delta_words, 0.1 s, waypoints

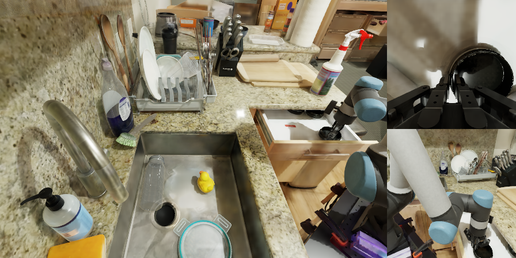R 680 613 637, 1 100 0, 69 0 73, 8. Camera 678, 3 68 74, 100 -4 0

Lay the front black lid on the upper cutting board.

R left 5 up 15 tipaway 0 close 8
